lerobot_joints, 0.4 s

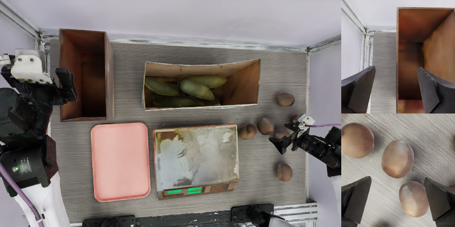R joints -21 99 73 -43 -32 -51, 369 -369 100, 47 40 -79, 61 -79 -4, 87. L joints 13 115 121 -37 12 7, 549 409 278, 85 0 -52, 0 -100 0, 70. Camera 455 204 852, -1 -17 -99, 0 -99 17
{"right_j1.pos": -20.6, "right_j2.pos": 98.5, "right_j3.pos": 72.6, "right_j4.pos": -43.2, "right_j5.pos": -32.1, "right_j6.pos": -50.7, "right_grip.pos": 99, "left_j1.pos": 13.3, "left_j2.pos": 115.3, "left_j3.pos": 120.7, "left_j4.pos": -37.4, "left_j5.pos": 12.0, "left_j6.pos": 7.1, "left_grip.pos": 79}

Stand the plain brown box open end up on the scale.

{"right_j1.pos": -20.3, "right_j2.pos": 97.8, "right_j3.pos": 73.2, "right_j4.pos": -42.4, "right_j5.pos": -34.5, "right_j6.pos": -51.5, "right_grip.pos": 100, "left_j1.pos": 13.1, "left_j2.pos": 115.2, "left_j3.pos": 120.5, "left_j4.pos": -38.0, "left_j5.pos": 11.5, "left_j6.pos": 6.7, "left_grip.pos": 80}
